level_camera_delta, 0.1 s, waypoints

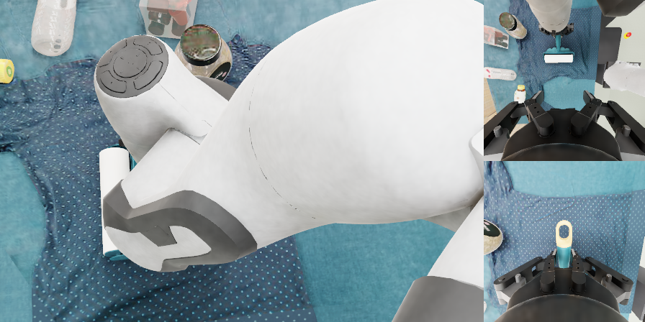R -75 783 279, 7 100 1, 12 0 -99, 27. L -277 541 230, 2 100 -1, 12 -1 -99, 85. Camera 848, 0 93 37, 100 0 0

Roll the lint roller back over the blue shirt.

R538502505500500500473
